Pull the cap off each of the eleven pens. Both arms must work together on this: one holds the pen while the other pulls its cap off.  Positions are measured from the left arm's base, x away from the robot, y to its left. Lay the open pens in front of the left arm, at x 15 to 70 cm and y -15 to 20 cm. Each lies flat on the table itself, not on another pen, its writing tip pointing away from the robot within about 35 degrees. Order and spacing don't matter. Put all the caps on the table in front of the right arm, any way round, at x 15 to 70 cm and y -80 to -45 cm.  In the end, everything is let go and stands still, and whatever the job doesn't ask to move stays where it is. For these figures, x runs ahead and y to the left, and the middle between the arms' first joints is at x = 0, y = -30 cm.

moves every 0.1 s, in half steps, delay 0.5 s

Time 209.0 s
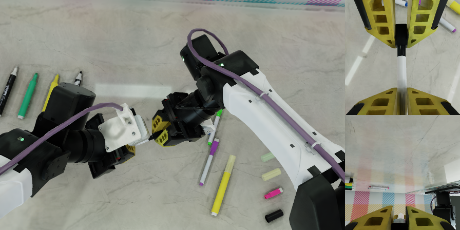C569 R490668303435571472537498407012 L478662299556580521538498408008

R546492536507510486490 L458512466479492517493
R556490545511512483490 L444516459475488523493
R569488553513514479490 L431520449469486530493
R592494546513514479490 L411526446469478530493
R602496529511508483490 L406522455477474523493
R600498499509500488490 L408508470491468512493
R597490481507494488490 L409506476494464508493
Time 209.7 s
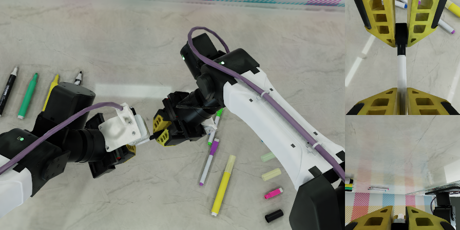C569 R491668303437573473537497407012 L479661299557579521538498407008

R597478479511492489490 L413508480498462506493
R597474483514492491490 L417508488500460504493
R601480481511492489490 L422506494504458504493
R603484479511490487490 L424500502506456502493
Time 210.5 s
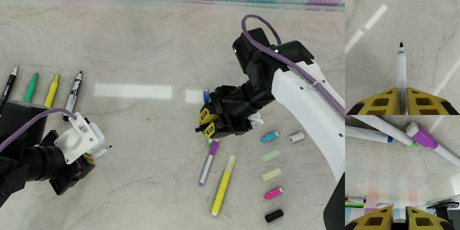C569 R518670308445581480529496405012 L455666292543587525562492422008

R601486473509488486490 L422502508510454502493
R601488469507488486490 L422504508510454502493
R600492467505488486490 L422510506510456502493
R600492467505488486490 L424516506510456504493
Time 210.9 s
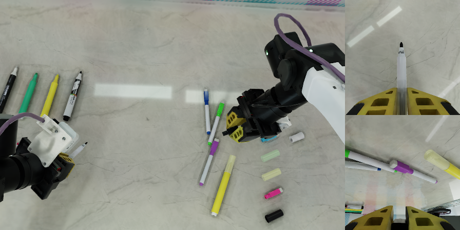C569 R532671307449584481530497405012 L443667292537585537577494436008

R600500467505488486490 L428522506510458504493
R598504465505488486490 L432528507512460503493
R590516466505488486490 L440534511512464503493
R581524468505488486490 L451536512510470504493
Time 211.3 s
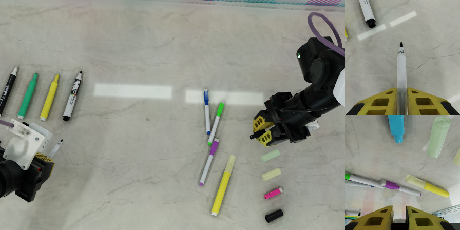C569 R547671305453586482532498405012 L432668292529583547589495454008

R559518477505488488490 L465524514510480504493
R544522490509490490490 L473524513506486504493
R534526496510490492490 L478524509506490504493
R530532493508492494490 L482526507502492504493
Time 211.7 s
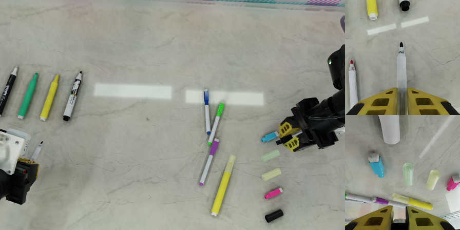C569 R561674303457589483533497406012 L422673291520582553596496471008

R528526495508494494490 L484522503502492504493
R524526497506494494490 L486516505502492504493
R518526497504496494490 L488516503502492504493
R516526497502496494490 L488518501500492502493
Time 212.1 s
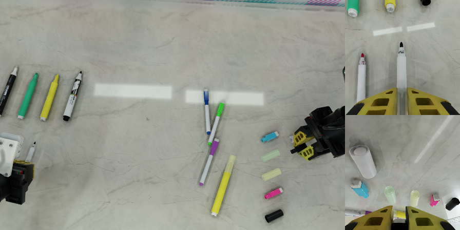C569 R569678300460590481535496406012 L418678292515580558598497478008

R514530491500496494490 L488520499498494502493
R514530491500496496490 L488516499498494502493
R513532489498496496490 L490516498498494502493
R513534489498496496490 L490516496500494504493
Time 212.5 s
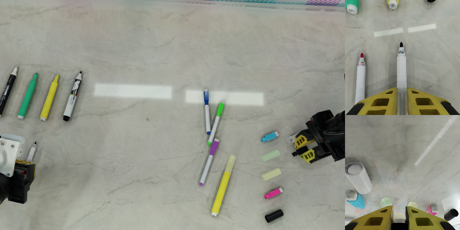C569 R570682300461591483536498407012 L417681293515579559598497479008

R513530489498496496490 L492514494498494502493
R513526487496496496490 L492512494498494502493
R513522489496496496490 L490508498498494502493
R513520489496496496490 L490508496498494502493
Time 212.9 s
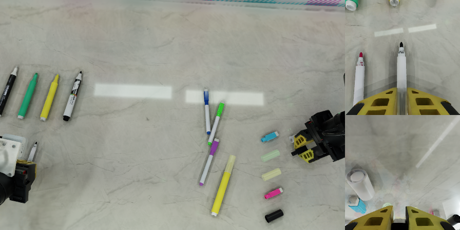C569 R571683300461591485536500407012 L417682293515579559598497480008

R513518489496498496490 L492508496498494502493
R513516489 L492508496498494502493
R511514489 L492508496498494502493
R508512492 L492506496
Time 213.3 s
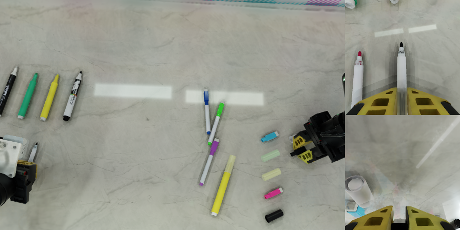C569 R571685300461591485537500407012 L417683293515579559598497480008

R504508496 L494504498
L496500498
hold
hold
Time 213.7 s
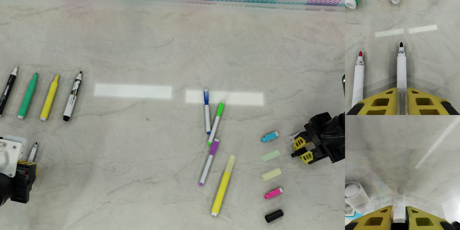C569 R572686300462591484537499407012 L416684293514579559598497480008

hold
hold
R500498498500500500514 L502500500500500500514
R500498500500500500511 L500500500500500500510
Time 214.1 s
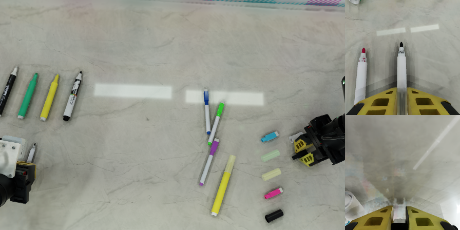C569 R572687299463591483538498407012 L415684293512580559598498482008

R500498500500500500508 L500500500500500500507
hold
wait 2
R500484500 L500484500
R500470500 L500470500
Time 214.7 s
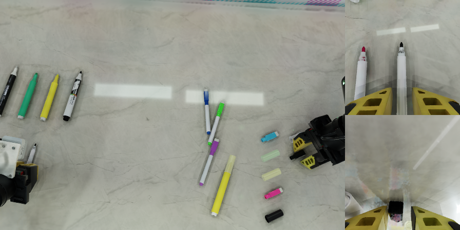C569 R572687299463591483538498407022 L415684293512580559598498482018

R494444500 L506442500
R490418500 L510420502
R472400503506492506500 L528412505498502500500
R456390502509488512500 L546418498496504500500
R434396497511482519500 L569442487490506498500
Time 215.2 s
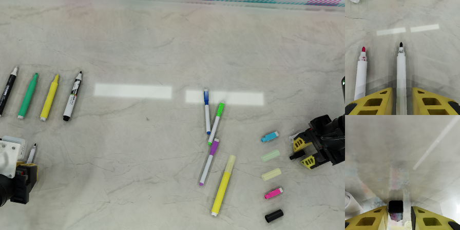C569 R572687299463591483538498407022 L415684292512580559598498482017

R414404494511476525500 L575458482488504499500
R402420493512474531500 L579470484490500498513
R400430495514474533500 L578474488492498500513
R404438497514478531500 L578476492496496500507
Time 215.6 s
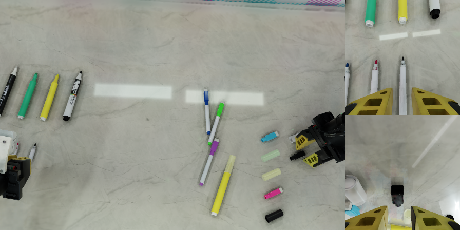C569 R572682299463591481538497408022 L417673294511577563598500483017

R408442499513480529500 L576474500
R424446502513486523500 L576478502500494500500
R440448503513490519500 L576484504498494502500
R460452506511494515500 L576488504498494502500
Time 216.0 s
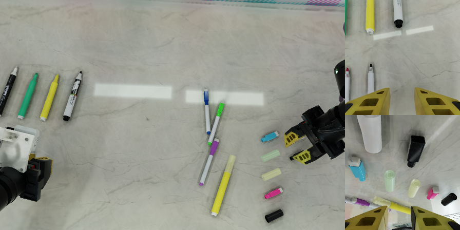C569 R561675299457588479549502413022 L430668293516579559597498476026

R472454507511498511500 L578486506500496502500
R478456507510498509500 L580484508
R478458507510498509500 L582482508504496502500
R478458507510498507500 L585482510
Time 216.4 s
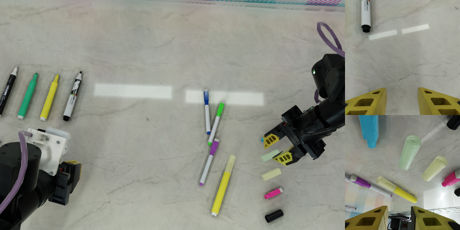C569 R550673297451583476556509418022 L445666291518580557596498473030

R480458507510498507500 L585482510504496500500
R482460507510498507500 L585482512504496500500
R488468505506500506500 L587482510504498500500
R494484500 L588484508
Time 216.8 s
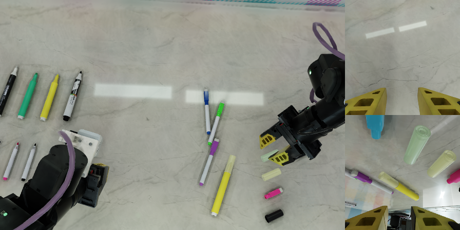C569 R548672297449582475557511418022 L458667290518581555596498471030

L588486504504500502500
R500504496 L586488504
R502506498 L584490502502500504500
R502506498 L584494500
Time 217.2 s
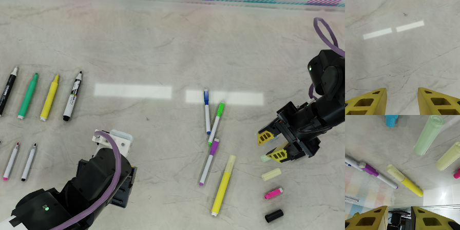C569 R546668299447582479557516420022 L472667290519581555595498470030

R502506498 L582498498500500506500
R502506498 L580504494500502506500
R502506498 L578510494500502508500
R502506498 L572518492500502508500
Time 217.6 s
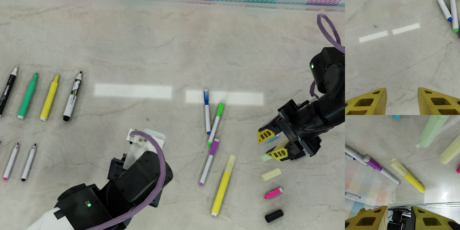C569 R545666299446581479557517420022 L487666291522580556595497468030

R502506498 L562524493500500508500
R502506498 L548524494500500508500
R502504500 L534524496500500508500
R502506498 L526520499500500506500
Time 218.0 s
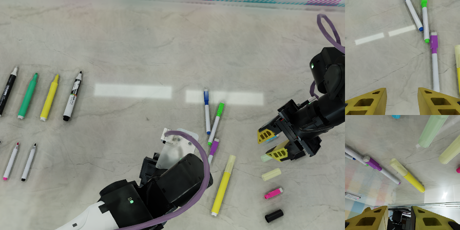C569 R545666299446581479557517420022 L502667291524580556594496466030

R502504498 L522520497
R502504498 L524516499
R500504500 L526512499
R500504500 L526504501
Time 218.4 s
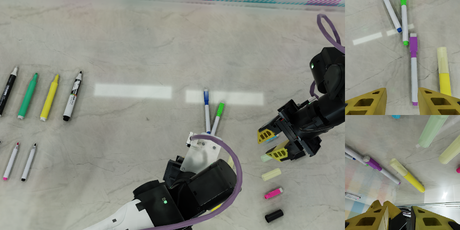C569 R545666299446581479557517420022 L511671290524580555593497464030

R502504498 L526502503506502500500
R500504500 L526504503506502500500
R500504500 L526506503506502500500
R500504500 L524502503506502500500
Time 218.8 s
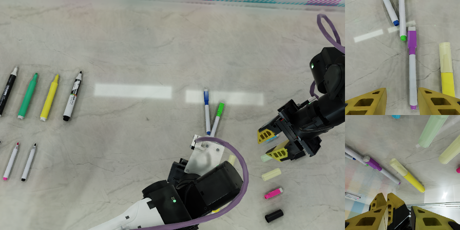C569 R545666299446581479557517420022 L512676290521582553594498465030

R500504500 L522498503506502500500
R500504500 L520494503506502500500
L518494501506502500500
R502504500 L518496501
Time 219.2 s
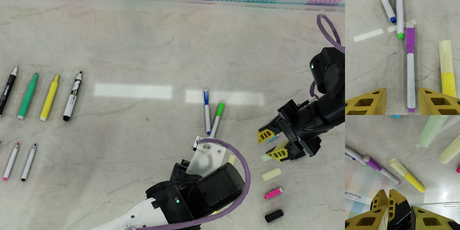C569 R545666299446581479557517420022 L513678290521582553594498465030

L518496501
L516496501
L510496502
L502496502
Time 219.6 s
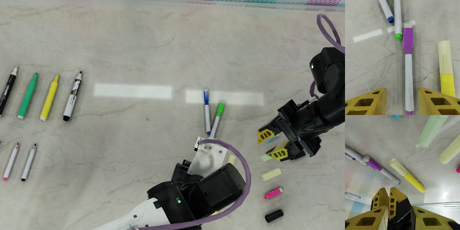C569 R545666299446581479557517420022 L514678290522582553593498464030

hold
hold
hold
hold
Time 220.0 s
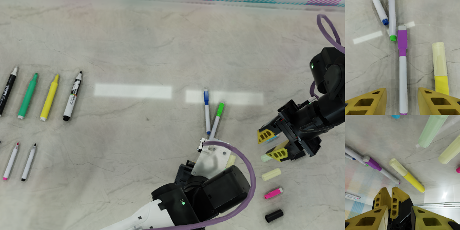C569 R545666299446581479557517420022 L516678290522581554593498464030

hold
hold
hold
hold
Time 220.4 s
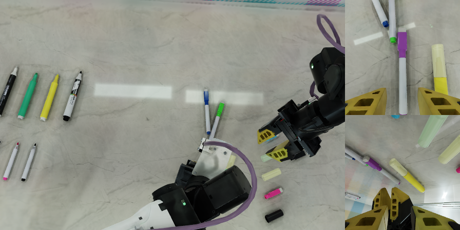C569 R545667299446581479557517419022 L516678290522581555593499464030

L500512500
L502522500
L500524500
L498528500
L496526498
L494528496
L490532496
L488530495
L486532493
L484536493496500506500
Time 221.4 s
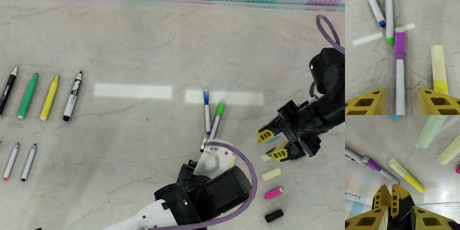C569 R545667298446581479557517419022 L517680291523580555593498464030

L482534491496500506500
L480530491496500506500
L480524491496500506500
L480522491496500506500
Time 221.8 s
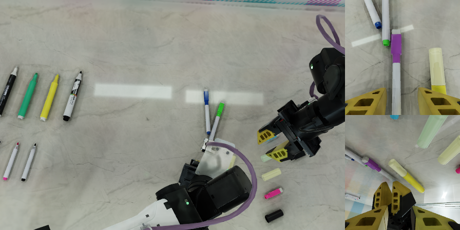C569 R545667298446581479557517419022 L518681291524579556593497464030

L480522491496500506500
L480522491496500506500
L484520493498500506500
L490512496
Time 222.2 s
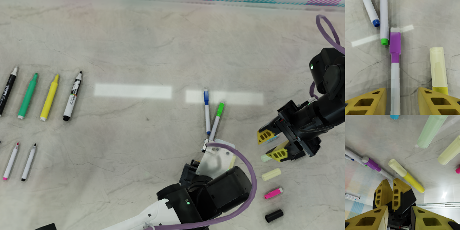C569 R545667298446581479557517419022 L518683291524579556593497464030

L494506498
L496504498
L496504498
L496504498
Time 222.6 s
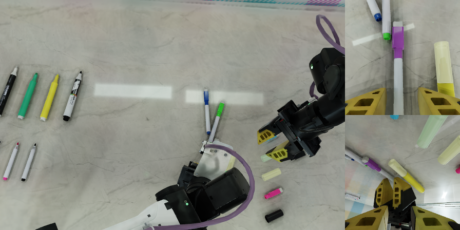C569 R545667298446581479557517419022 L517684290523580555593498464030

L496504498
L496504498
L496504498
L496504498
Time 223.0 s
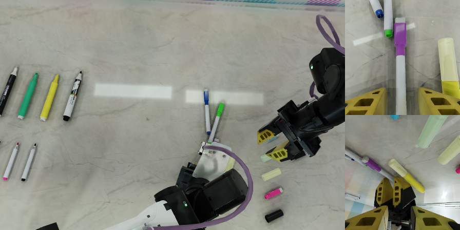C569 R545667298446581479557517419022 L516685290523580556593499464030

L496504498
L496504498
L496504498
L496504498
L496504498
L496504498
L496504498498500502470
L496504498498500502470
L498504498498500502489
L498504496498500502493
L498504498498500502493
L498504498498500500493
R488498503502498502515 L498490498
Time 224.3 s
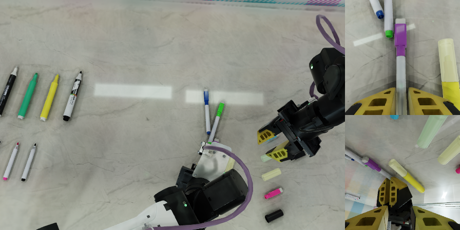C569 R545667298446581479557517419022 L516685291523580556593499464010

R478498505502496504515 L498476496
R458496510504490510508 L494450496
R439494515505484518500 L494422496498500500493
R423488522509480524500 L484402495505508512493
R417480528511478529500 L484384497515516519493
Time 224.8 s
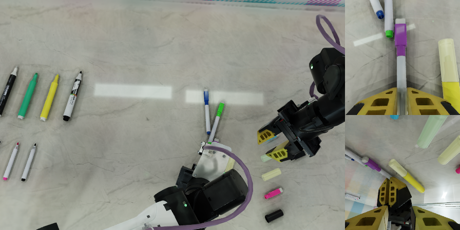C569 R545667298446581479557517419025 L516685291522580556593499464008

R415474524514478531500 L482378499525522523493
R415474520512478533500 L482376501531526524493
R414474510510478534500 L478384501533526526493
R414474506510476534500 L468396500533526528493
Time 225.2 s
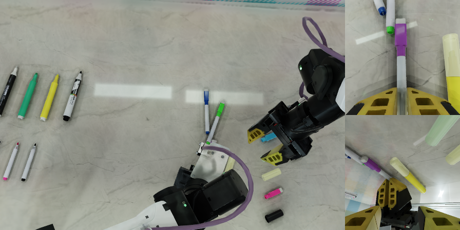C569 R540669298446580475561517423036 L514684289519582554593503464008

R414476496508476534500 L456410496533526528493
R420476492506480532500 L452424494531524528493
R439476491503486526500 L466432498527518519493
R449476490503490522500 L482436505522512509493
